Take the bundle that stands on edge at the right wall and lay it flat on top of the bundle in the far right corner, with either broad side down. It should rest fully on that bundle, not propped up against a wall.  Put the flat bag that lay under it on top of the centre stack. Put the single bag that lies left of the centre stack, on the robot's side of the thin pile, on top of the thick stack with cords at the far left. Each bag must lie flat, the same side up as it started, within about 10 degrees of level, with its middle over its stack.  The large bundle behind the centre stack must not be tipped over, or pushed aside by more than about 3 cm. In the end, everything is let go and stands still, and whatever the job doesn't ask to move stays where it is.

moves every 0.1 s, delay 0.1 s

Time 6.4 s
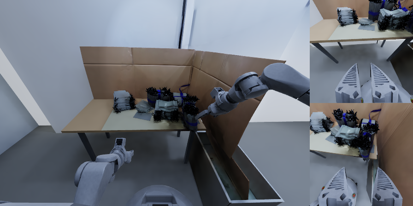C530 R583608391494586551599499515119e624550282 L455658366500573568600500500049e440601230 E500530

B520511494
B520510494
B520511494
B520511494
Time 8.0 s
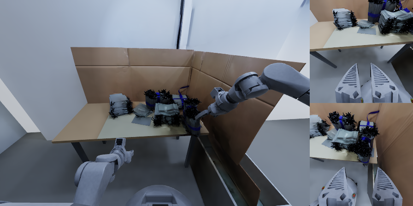C531 R580613390493586551599499517119e624555282 L453662363499573568600500502049e441605227 E500530

B520510494
B520511494
B519511494
B519511493
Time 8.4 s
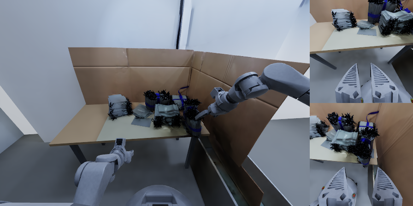C531 R579610386492586551599499517119e623552278 L452660358499573568600500502049e440602222 E500530

B519511493
B520510493
B520510494
B520510494
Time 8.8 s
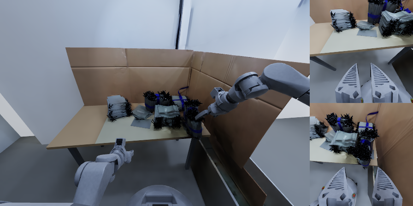C531 R581615390493586551599499517119e625557282 L454665363499573568600500502049e442608226 E500530

B520510494
B520511494
B520511494
B520511494
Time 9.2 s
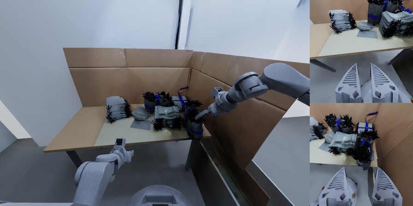C530 R579616392492586551599499517119e623558284 L452666364499573568600500502049e440608228 E500530

B520511493
B519511493
B519510494
B519510494
